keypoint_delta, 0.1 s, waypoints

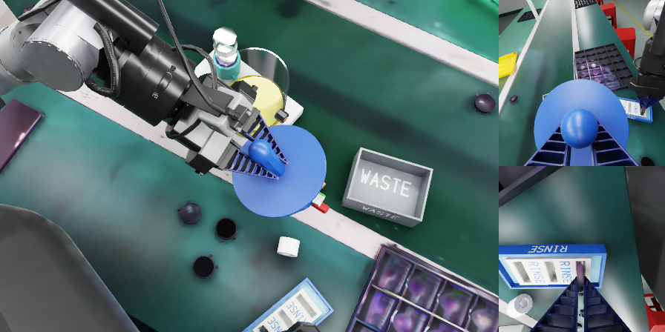R 36 828 -31, -13 98 17, -78 1 -62, 9. L 36 567 188, 79 45 -41, -53 17 -83, 22. Camera 869, 0 95 32, 100 0 0

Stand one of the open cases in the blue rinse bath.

R501500500510499509487500490 L500500500512497517489504481
